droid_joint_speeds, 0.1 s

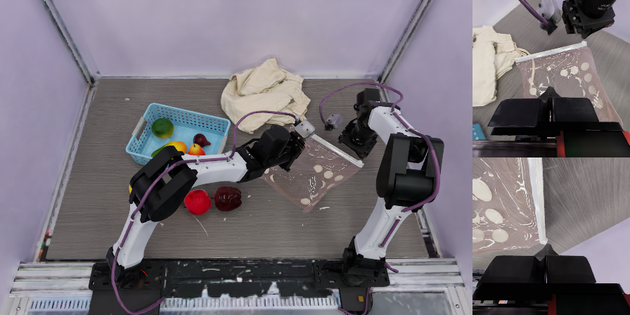R joints -8 107 76 -48 2 -60, 358 -394 61, 18 -7 -98, 77 -61 18, 0. L joints -55 122 83 13 -1 0, 338 -178 102, 52 -73 -45, -82 -58 -1, 0. Camera -181 16 943, 52 -1 -86, -1 -100 0

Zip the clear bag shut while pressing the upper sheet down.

[-0.01, 0.01, -0.04, 0.06, 0.00, 0.02, 1.00, 0.00, 0.00, 0.00, 0.00, 0.00, 0.00, 1.00]
